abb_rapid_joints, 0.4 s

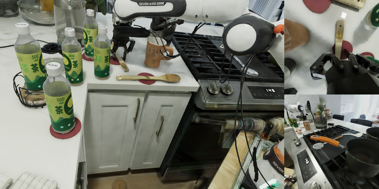R joints -1 54 10 -50 -7 104 31, 781 51 14, -2 1 -100, 43 90 0, 50. Camera 210 625 461, 44 -64 -63, -74 -66 15
MoveAbsJ [-1.4,54.3,9.5,-50.0,-7.1,104.3,31.0], vmax, fine, tool0;
g_MoveTo 50.3;

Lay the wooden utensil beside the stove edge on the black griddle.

MoveAbsJ [-1.7,52.1,9.5,-54.5,-7.3,107.4,31.2], vmax, fine, tool0;
g_MoveTo 10.4;
